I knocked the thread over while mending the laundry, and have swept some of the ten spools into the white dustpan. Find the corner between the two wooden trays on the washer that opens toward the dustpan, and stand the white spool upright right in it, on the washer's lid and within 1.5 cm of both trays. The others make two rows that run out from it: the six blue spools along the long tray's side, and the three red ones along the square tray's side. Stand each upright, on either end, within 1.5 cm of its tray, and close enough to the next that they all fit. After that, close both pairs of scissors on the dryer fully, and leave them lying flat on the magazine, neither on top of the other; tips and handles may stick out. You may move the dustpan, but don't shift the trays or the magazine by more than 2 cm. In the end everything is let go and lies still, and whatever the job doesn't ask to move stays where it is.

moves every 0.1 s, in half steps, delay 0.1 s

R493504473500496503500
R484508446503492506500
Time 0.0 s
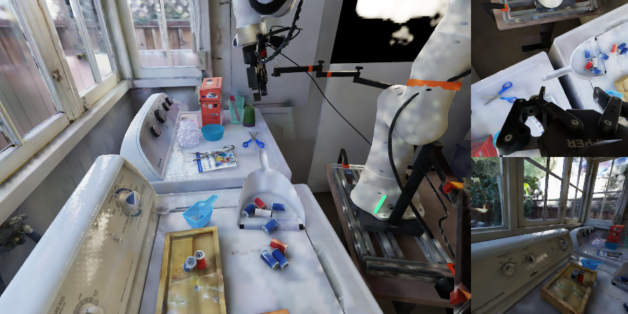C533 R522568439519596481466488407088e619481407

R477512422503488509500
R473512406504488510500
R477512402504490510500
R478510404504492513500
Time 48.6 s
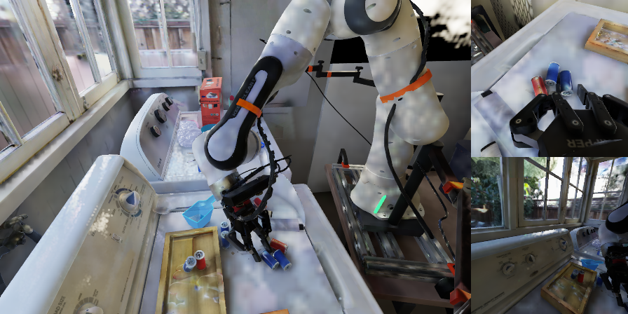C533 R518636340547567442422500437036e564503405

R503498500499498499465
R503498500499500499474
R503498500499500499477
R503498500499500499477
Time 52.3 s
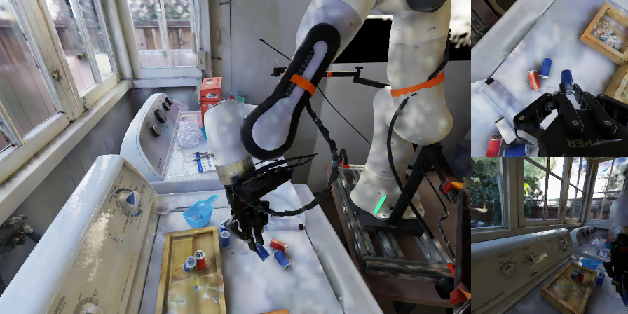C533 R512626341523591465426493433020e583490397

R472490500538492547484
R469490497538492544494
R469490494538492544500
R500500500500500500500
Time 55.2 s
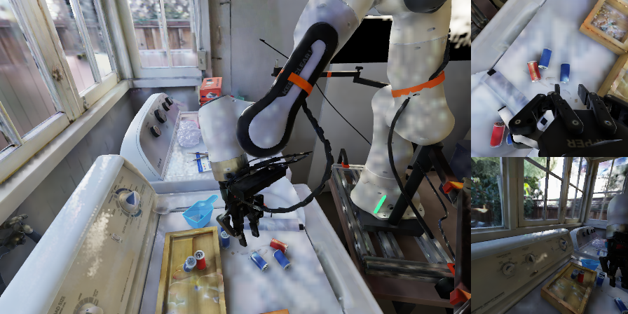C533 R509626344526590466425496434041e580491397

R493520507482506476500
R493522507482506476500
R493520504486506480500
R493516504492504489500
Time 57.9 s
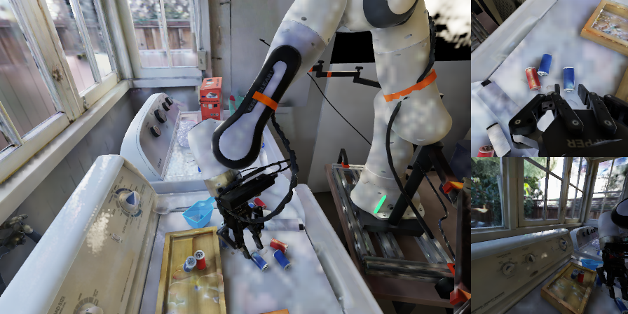C533 R512635341539581455423502436041e569499401

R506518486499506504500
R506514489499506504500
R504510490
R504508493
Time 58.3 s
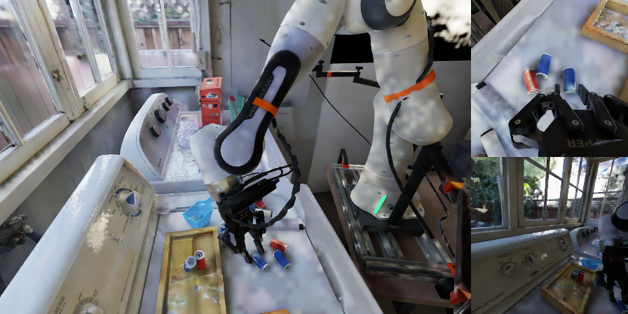C533 R513637340539581455422502437041e568500400

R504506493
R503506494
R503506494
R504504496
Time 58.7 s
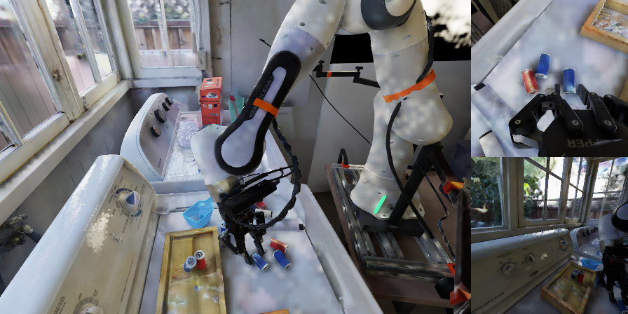C533 R513637340538581454422502438041e568500400

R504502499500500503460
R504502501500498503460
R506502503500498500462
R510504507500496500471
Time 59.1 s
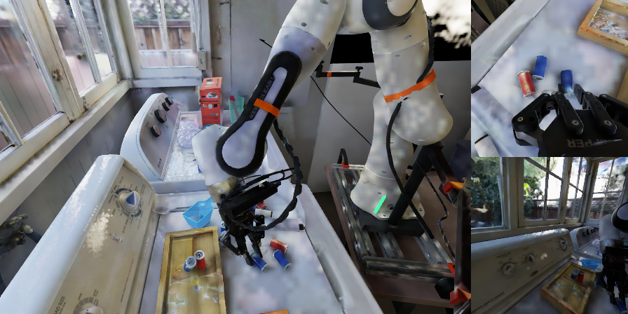C533 R512637338536581453421500439026e568500400

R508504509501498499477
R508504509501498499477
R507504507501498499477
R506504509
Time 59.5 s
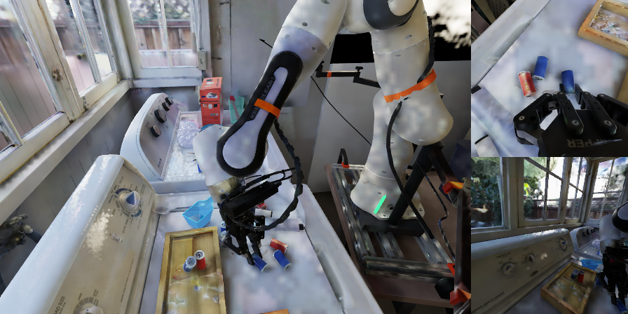C533 R513637338536581454421500438024e568500399

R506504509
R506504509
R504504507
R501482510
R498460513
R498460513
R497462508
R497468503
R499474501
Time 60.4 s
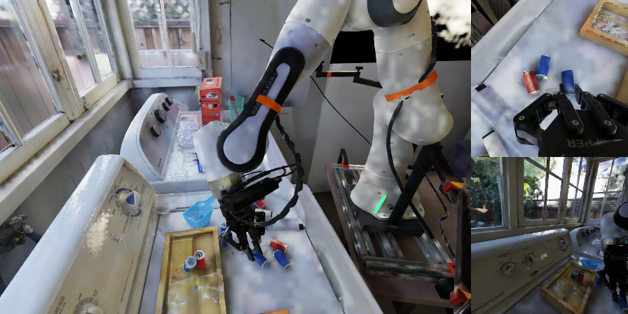C533 R513636340536581454421500439023e570498399

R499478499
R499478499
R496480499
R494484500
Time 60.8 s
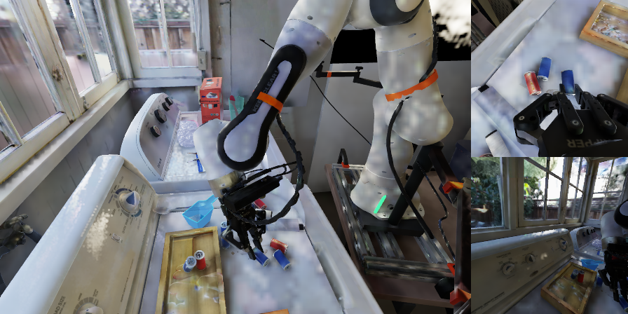C533 R513634340537581454422500438023e571498399

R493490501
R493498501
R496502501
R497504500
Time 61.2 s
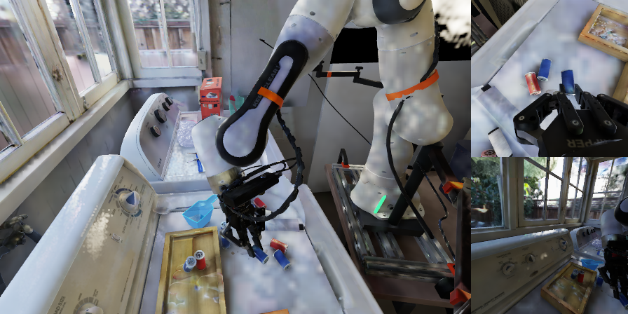C533 R513632340537581454422500437023e572497399

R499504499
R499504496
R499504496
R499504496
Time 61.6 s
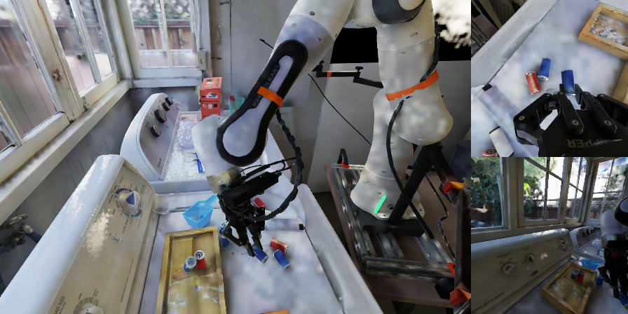C533 R513632341537581454422501438023e572497399

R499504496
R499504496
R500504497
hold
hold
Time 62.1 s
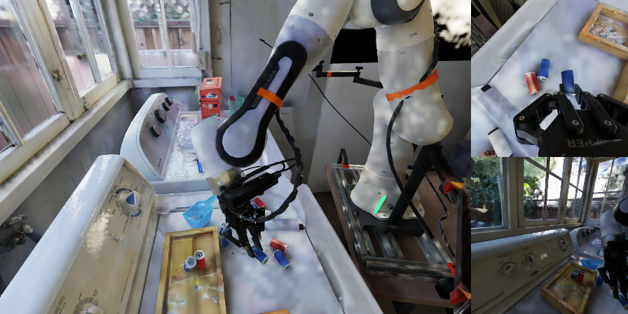C533 R513632340537581454422501438023e571497399

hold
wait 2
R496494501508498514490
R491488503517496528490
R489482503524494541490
